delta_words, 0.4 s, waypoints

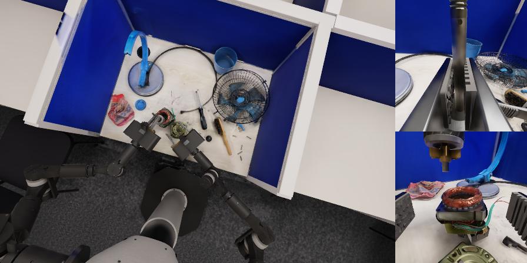R -107 1109 110, -68 7 73, 73 -2 68, 80. L -178 1014 154, 59 14 80, 81 -20 -56, 8. Camera 1228, 0 100 9, 100 0 0

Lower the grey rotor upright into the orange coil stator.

R right 1 up 1 away 2 tipnear 1 tipleft 1 open 1 L right 5 down 35 away 19 tipaway 8 cw 7 tipleft 4 close 8
